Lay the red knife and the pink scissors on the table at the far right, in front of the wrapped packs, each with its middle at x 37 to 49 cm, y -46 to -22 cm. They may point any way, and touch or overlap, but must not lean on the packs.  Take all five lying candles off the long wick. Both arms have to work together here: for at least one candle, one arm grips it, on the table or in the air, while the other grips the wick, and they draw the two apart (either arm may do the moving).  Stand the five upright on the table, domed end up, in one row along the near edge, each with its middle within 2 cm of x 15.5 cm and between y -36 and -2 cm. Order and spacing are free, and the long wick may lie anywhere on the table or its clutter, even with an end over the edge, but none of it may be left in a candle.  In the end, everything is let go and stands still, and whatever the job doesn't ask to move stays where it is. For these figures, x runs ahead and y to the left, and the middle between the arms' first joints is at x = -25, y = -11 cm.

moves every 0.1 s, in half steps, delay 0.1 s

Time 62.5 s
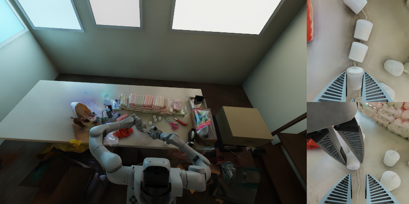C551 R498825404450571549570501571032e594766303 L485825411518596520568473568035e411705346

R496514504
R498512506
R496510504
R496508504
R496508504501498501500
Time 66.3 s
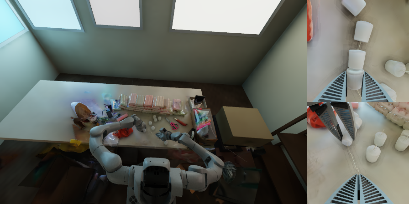C551 R521826396447575538559501581000e615754299 L485827411518596520568473568035e411705347

R532488507501498499500e512490492
R528496495499496499500
R524494500
R526490507501498499500 Le496508496
R527492505 Le496508496
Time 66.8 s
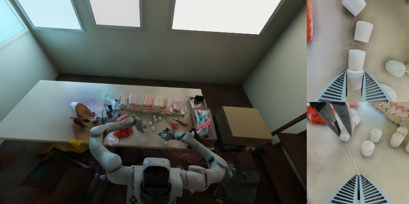C551 R528825396447576536557501582000e619751297 L486826412518596521568472568035e411706347

R530490508501498499500 L500504497
R532492507500498500500 L500500500
R533490508500498500500
R535490509501498499500
R525490508
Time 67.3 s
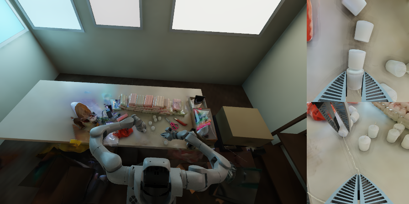C551 R535824395446577534555501584000e622747297 L486827411518596520568473568035e411706346

R525492508501498499500
R527492508501496499500
R532494509
R530496505500496500500
R531498504
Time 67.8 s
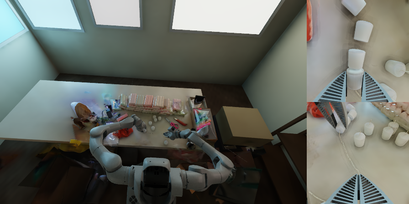C551 R542823396446578533552501585000e625744296 L486827411518596520568473568035e411706346

R530496505499496499500
R521498503
R520496507
R524500506501496499500
R530502505e500502497
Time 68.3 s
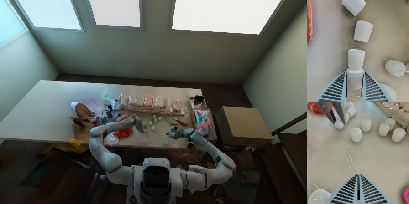C551 R548824397446579530550501587000e627742296 L486827411518596520568473568035e411706346

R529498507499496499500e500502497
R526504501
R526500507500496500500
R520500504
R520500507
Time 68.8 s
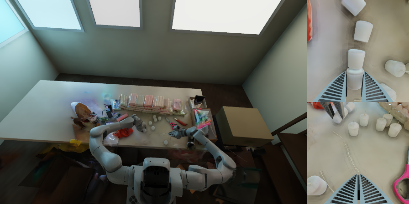C551 R555824398446580528547501588000e627741296 L486827411518596520568473568035e411706346

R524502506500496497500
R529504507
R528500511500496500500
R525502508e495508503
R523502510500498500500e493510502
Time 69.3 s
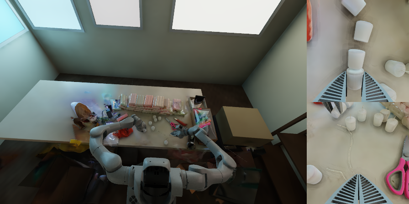C551 R562825400447581526545501589000e627741297 L486827411518596520568473568035e411706346

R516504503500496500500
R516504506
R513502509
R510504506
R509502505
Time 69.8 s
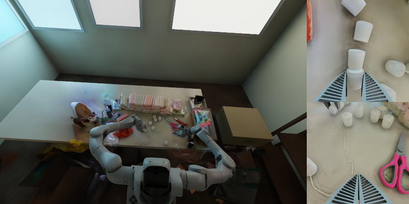C551 R567827401447581525544501590000e626742297 L486827411518596520568473568035e411706346

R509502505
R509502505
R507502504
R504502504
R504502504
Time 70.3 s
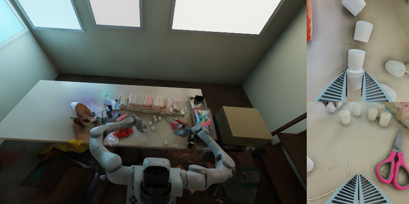C551 R569828402447581525544501590000e626742298 L486827411518596520568473568035e411706346

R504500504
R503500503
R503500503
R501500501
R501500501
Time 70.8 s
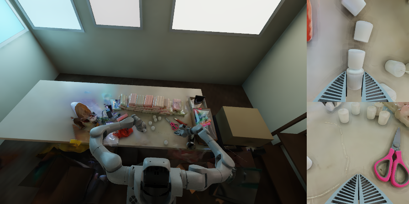C551 R571829403447581525544501590000e626742298 L486827411518596520568473568035e411706346

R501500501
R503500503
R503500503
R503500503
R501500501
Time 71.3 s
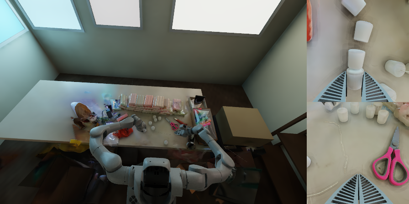C551 R572829403447581525544501590000e625742298 L486827411518596520568473568035e411706346

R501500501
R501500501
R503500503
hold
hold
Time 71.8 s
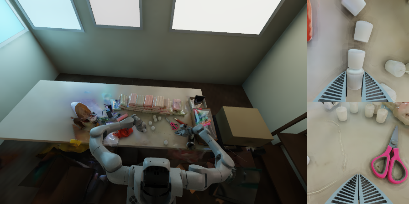C551 R573829403447581525544501590000e625743298 L486827411518596520568473568035e411706346

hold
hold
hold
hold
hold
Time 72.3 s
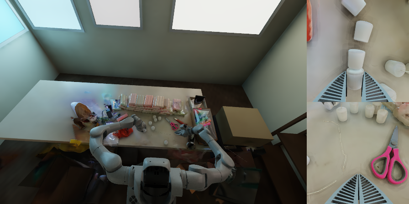C551 R573829403447581525543501590000e625743299 L486827411518596520568473568035e411706346

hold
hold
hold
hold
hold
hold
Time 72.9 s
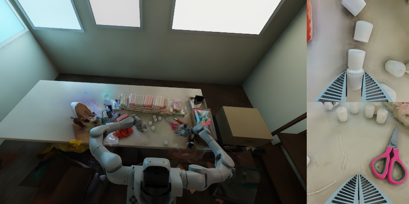C551 R573829403447581525543501590000e625743299 L486827411518596520568473568035e411706346

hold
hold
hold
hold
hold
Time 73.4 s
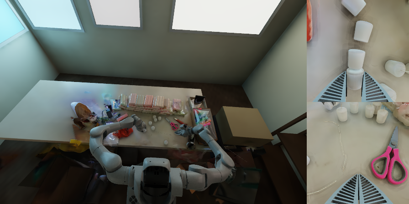C551 R573829403447581525543501590000e625743299 L486827411518596520568473568035e411706346

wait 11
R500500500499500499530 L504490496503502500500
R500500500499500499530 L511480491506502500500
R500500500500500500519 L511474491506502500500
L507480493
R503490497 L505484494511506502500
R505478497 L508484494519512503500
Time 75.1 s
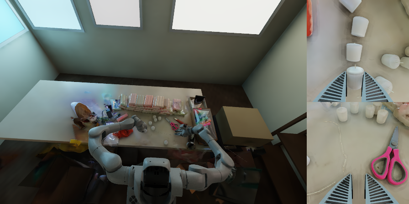C551 R573829403447581525543500590028e626742299 L488822409518595525571469564035e409705345

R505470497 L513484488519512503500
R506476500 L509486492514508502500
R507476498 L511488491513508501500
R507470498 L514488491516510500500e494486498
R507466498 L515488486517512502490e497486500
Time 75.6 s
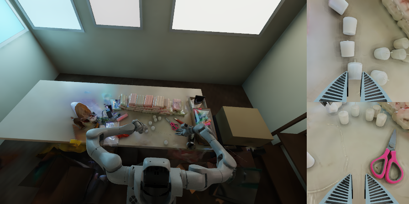C551 R574823402447581525543501590028e627740298 L491821405519591536577463552028e406705343

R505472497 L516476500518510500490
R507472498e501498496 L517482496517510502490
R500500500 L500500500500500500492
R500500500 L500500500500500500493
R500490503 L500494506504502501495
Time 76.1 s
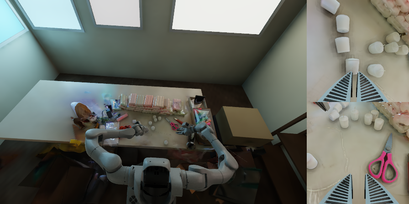C551 R575819402447581524543501590028e628738297 L493818405521588543581460543006e406704342

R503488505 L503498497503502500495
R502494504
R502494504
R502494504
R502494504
